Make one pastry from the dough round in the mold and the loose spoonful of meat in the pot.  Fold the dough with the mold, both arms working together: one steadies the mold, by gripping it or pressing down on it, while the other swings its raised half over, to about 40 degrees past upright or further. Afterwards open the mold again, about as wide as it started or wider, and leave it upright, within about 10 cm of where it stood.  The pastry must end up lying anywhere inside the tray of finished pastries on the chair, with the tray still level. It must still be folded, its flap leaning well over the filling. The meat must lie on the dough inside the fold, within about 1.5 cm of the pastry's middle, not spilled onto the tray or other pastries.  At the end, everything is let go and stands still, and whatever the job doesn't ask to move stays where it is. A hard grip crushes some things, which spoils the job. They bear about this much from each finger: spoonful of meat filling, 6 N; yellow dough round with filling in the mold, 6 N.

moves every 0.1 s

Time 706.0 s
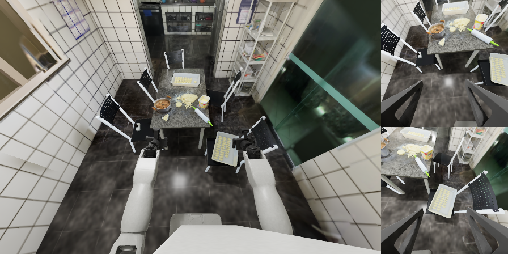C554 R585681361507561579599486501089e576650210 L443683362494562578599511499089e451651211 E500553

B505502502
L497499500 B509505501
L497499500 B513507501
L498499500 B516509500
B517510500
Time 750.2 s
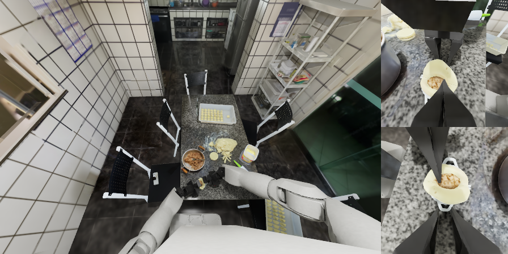C554 R534760305457589488472500596024e606631257 L522755300578552535541500409000e451650209 E500553

R499499503
R499499502
R499499502
R499499502
R499499502
R499499502
R499499502
R499499502
hold
R500500501500500500514 L497498499
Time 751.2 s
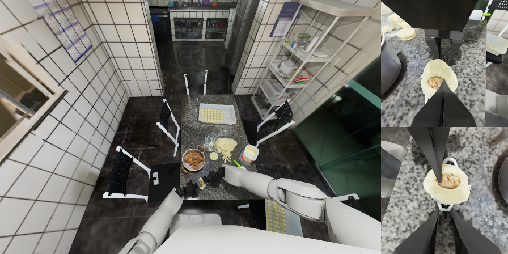C554 R534760306457589488472500596027e606631257 L521755300577552535542500409000e450650208 E500553

R500500501500500500514 L494496498
R500500500500500500509 L487493496500502499514
L478492496499504500507
R501500500500500499500 L472497500500509501520
R501500500500501498500 L474502504500512501514
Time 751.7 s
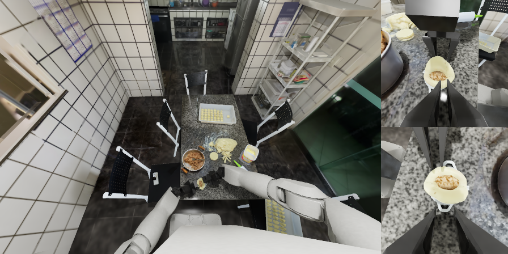C554 R534760306457589488472500596037e606631257 L515753297580553528534498406017e445649207 E500553

R501500500501501497500 L480503507501510501510
R500500500501501495500 L487500511502507500518
R499500500502502494500 L491501506501505499517
R499500501502502495500 L493504501500504500509
R499500501502502496500 L493504501500504500500
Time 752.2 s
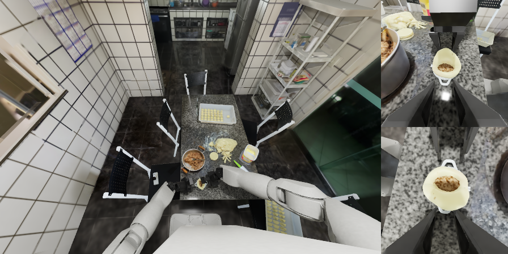C554 R533760305464593490474501597037e606632257 L509754301583552520524500403038e442649215 E500553

R500500501501502496500e499503496 L495503500500504500500
R500500501502503492500 L494504501500502500506
R499500501503504489500 L494503504500501500506
R497500497502503492500 L495502503
R496499499502502495500
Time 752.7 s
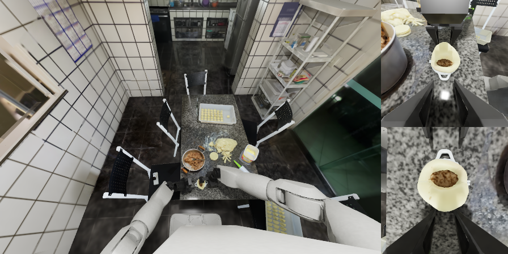C554 R535760306477597495479501598037e605632257 L507756301583553518522499402043e442649218 E500553

R497499501
hold
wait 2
L501501500
L503503500
L506504501501500500495
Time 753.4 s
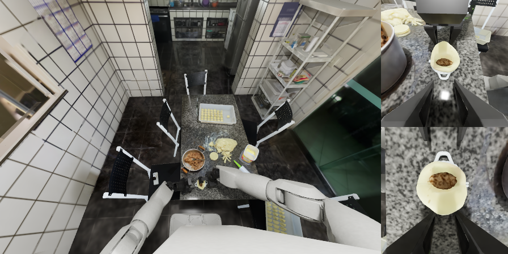C554 R534760307478597496480500598037e605632257 L507757300583553518521499402042e442649218 E500553

L508504502501500500495
L511503502
L510502502
L508502501
L506502501
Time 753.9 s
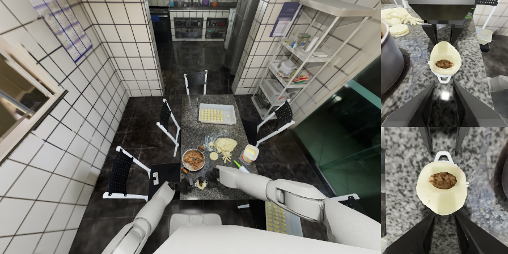C554 R534760307478597496480500598037e605632257 L509758301583553518521499402038e445649220 E500553

L505502501500500500492
L504500501500500499492
L503499501500500499485
L502500500500500500485
L503500500500500500486
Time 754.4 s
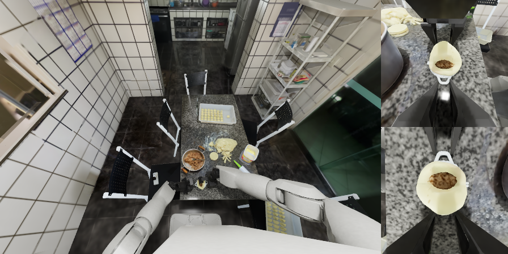C554 R534760307478597496480500598037e605632257 L510759301583553518521500402023e446649221 E500553

L502500500500500500486
L502500500500500500492
L502500500500500500492
L501500500500500500492
hold
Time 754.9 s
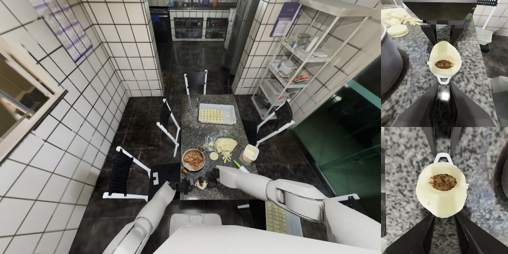C554 R534760307478597496480500598037e605632257 L510758301583552518521499402023e446649221 E500553

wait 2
R500501499
R500502499
R500502498
R500503497
R501502497499500500493
R501502498499500500493
R502502499
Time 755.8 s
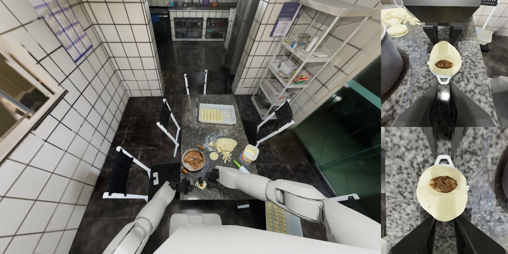C554 R534760306478597496480500598030e605632256 L510758301583552518521499402023e446649221 E500553

R502501499
R502501499
R502501499
R502501499500500500492
R501501500500500500492
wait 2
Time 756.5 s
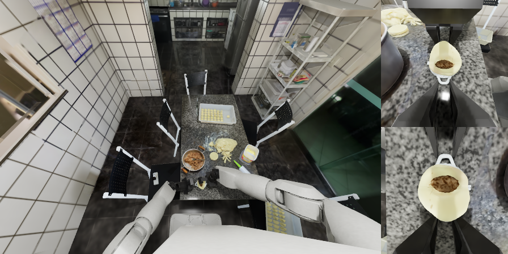C554 R534761306478597496480500598024e605632256 L510759301583552518521500402023e446649221 E500553

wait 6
R501496500
R500491499
R496485499500500502500
R494481500500500504500
R490479498499499505500 L499501501
R487479498498499505500
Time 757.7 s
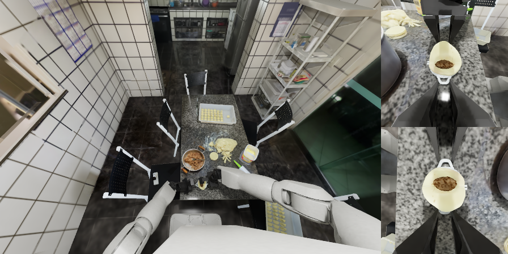C554 R535755305476597496481500598024e610630255 L512758300584552517520500402023e446649221 E500553

R484480498498499505500 L499501501
R481481497499500505500 L499501501
R477484494498499506500
R474485494498499507500
R473488495498499510500
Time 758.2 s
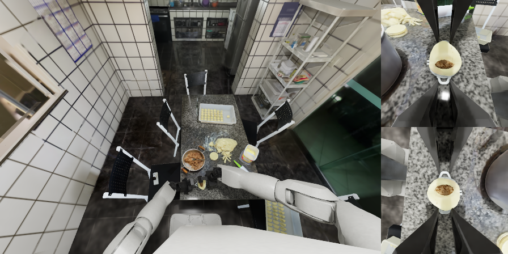C554 R529749304470595494481500598024e612629255 L511759301583553517521500402023e446649221 E500553

R470489494497499513500
R472494493497499514500
R472498492497500514500 L502499500
R471502491497499514500 L503500499
R470505490497499513500 L504500499
